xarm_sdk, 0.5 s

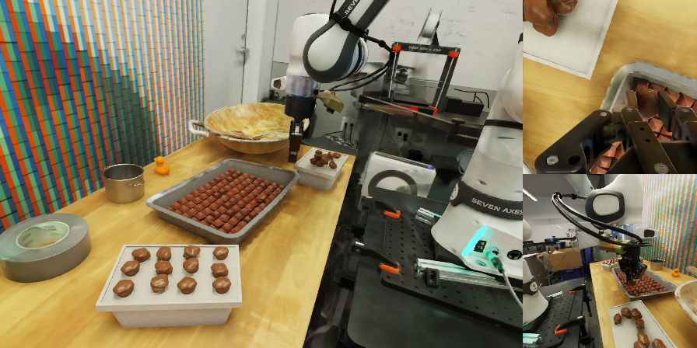R 437 -53 112, -1 0 -100, -33 94 0, 22. Camera 213 680 414, 35 -83 -43, -90 -43 9
arm.set_servo_cartesian([436.9, -53.3, 112.3, 179.7, -0.7, -160.7])
arm.set_gripper_position(221)

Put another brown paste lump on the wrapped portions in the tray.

arm.set_servo_cartesian([460.6, 17.4, 90.7, 179.9, -0.2, -166.8])
arm.set_gripper_position(220)
